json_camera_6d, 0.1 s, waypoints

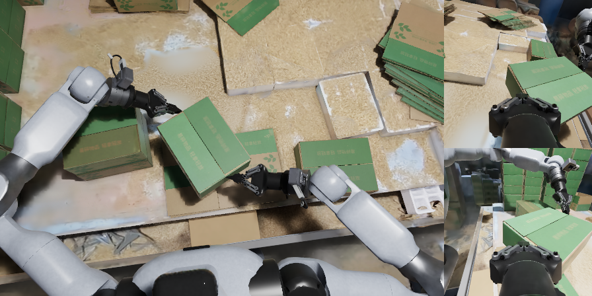R 18 89 987, -91 -3 42, 13 -97 20, 0. L -131 -115 1049, 77 18 61, 16 87 -46, 0. Camera 1208, 0 -28 -96
{"right": {"position": [0.018, 0.089, 0.987], "rotation": [-0.402, -0.235, -0.885, 0.128, -0.971, 0.200], "gripper": 0.000}, "left": {"position": [-0.131, -0.115, 1.049], "rotation": [0.619, -0.452, -0.643, 0.159, 0.873, -0.460], "gripper": 0.000}}

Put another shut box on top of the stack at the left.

{"right": {"position": [0.014, 0.066, 0.972], "rotation": [-0.418, -0.221, -0.881, 0.155, -0.973, 0.170], "gripper": 0.000}, "left": {"position": [-0.138, -0.115, 1.028], "rotation": [0.613, -0.444, -0.654, 0.137, 0.875, -0.465], "gripper": 0.000}}
